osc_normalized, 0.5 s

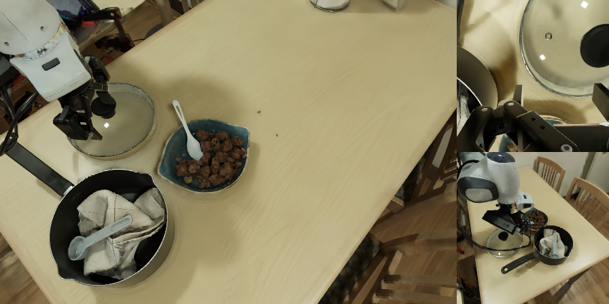R 456 -71 123, 3 6 -100, -52 85 4, 76. Camera 841 -171 599, -28 36 -89, 78 62 1

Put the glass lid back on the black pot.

[-0.254, 0.162, -0.159, -0.034, 0.037, -0.140, -0.83]
